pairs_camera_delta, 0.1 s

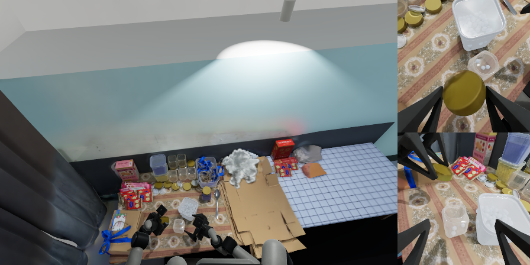R -49 508 1090, -83 -10 55, 45 -71 55, 88. L -197 496 1094, 43 21 88, 75 47 -47, 57. Camera 1283, -3 -68 -73

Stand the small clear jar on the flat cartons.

R: position x=-7 y=+37 z=+1 rotation rx=+0.8 ry=-0.1 rz=+10.1 grip=+1 | L: position x=-2 y=+1 z=+1 rotation rx=-0.5 ry=-0.2 rz=-0.3 grip=-12
